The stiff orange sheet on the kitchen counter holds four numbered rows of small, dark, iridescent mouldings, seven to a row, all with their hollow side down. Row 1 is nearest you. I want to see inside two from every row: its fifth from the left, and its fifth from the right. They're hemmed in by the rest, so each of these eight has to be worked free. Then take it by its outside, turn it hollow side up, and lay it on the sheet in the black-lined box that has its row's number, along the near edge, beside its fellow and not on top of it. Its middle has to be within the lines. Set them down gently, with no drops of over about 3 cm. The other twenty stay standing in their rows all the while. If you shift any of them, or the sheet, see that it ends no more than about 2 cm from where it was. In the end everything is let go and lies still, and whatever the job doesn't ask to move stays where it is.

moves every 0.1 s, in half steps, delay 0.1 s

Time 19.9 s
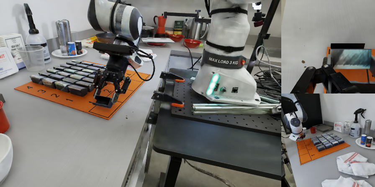C530 R472577364474565429406502535064e516422386

R471528491458506521490
R474524493473504516490
R474520493484504510490
R474514493492502506490
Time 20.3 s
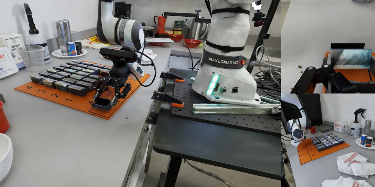C530 R471580363468549419407502537064e508431393

R474506490495502506490
R475504492496502507490
R477504493496502507490
R480506493496502505490
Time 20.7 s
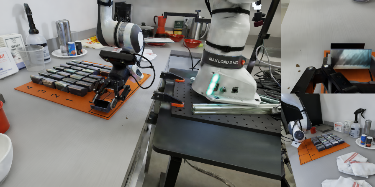C530 R471581363468548418407502537064e506433393

R481506494496504505524
R481504494496504505524
R481502494496504505523
R478502494496504505515
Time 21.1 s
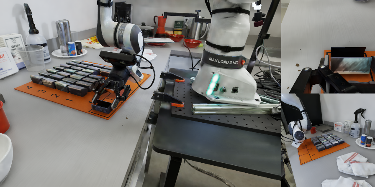C530 R471582363469548418407502536077e506434393

R478502494496504505506
R483504496498502506500
R490504496
R496504499
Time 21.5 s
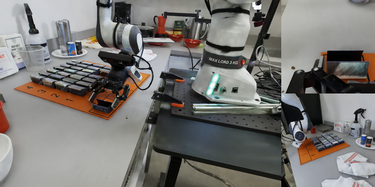C530 R468582362467546418407500537088e505435393

hold
hold
hold
R499496502
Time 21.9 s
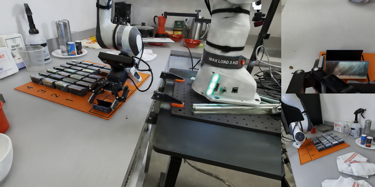C530 R468583362466545418407500538088e505435393

R500496500
R502496501
R502496501
R502496501
R502496501
R502476501510500495500
R502456501518500492500
R503430500532500485500
R505406497541502480500
R506406502548502478500
R506414511549502477500
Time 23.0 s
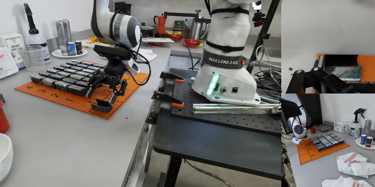C530 R466577363469558424407499537088e512426389

R504440532549502477500
R500464555549502477500
R493484576549502477500
R487494585549502477500
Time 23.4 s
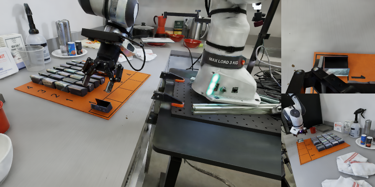C530 R465568367475577441407499537088e526414382

R479500588550502480500
R469500587551504481500
R465498586553504485500
R462498583555504489500
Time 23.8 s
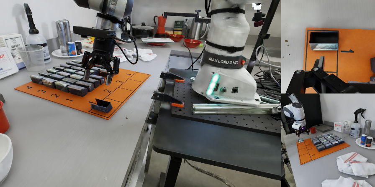C530 R462568380484591462407499537088e528413379

R462500583556504493500
R461502585556506496500
R461506585556506496500
R462506586558508497500
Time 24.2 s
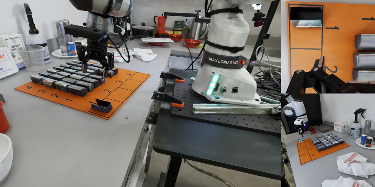C530 R458567392487598487408493538088e528413374

R459506586558508497500
R458504585559508499500
R456508575561508500500
R457510568564508500500
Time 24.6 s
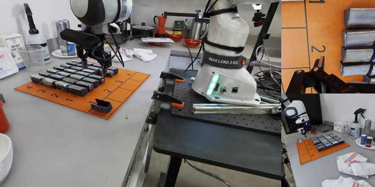C530 R455568404490599512409487539088e524418363

R461526548557508499500
R464536535550506501500
R468540528540504503500
R472530526530502502500
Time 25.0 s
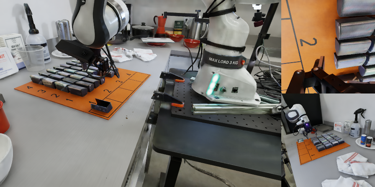C530 R454572408494594534410480539088e520429344

R472522523520500504500
R473516513512498505500
R473514506506498505500
R474514499503500505500
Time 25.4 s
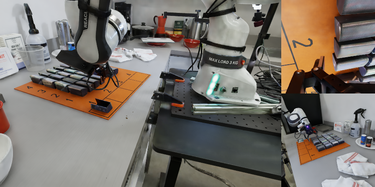C530 R453577411495590543410477538088e517438337

R476516497502500507500
R476518497502500507500
R479516497502500507500
R479510497502500507500
